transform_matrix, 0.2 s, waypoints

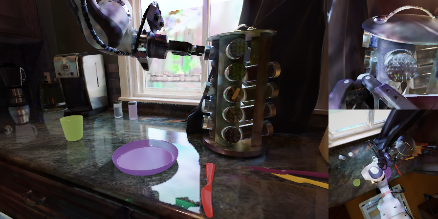R 532 -267 300, 28 -95 -15, -96 -29 2, 75. Camera -36 -393 252, 88 41 -23, 42 -91 -3
matrix: 0.059 -0.958 0.281 0.532 -0.141 -0.287 -0.947 -0.267 0.988 0.016 -0.152 0.300; gripper: 0.075

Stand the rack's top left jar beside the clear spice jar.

matrix: 0.040 -0.959 0.280 0.541 -0.150 -0.283 -0.947 -0.274 0.988 -0.004 -0.155 0.295; gripper: 0.074
